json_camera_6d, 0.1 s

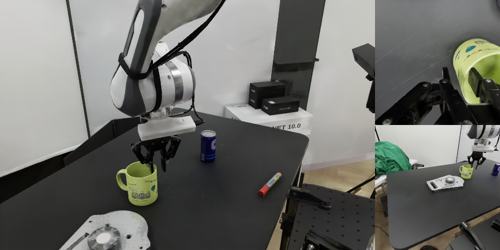R -85 122 809, 1 91 41, -92 17 -34, 30. Camera 540, 0 -91 -42
{"arm": {"position": [-0.085, 0.122, 0.809], "rotation": [0.381, 0.380, -0.843, -0.925, 0.167, -0.342], "gripper": 0.030}}

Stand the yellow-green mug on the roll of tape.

{"arm": {"position": [-0.092, 0.127, 0.818], "rotation": [0.388, 0.378, -0.841, -0.922, 0.163, -0.352], "gripper": 0.000}}
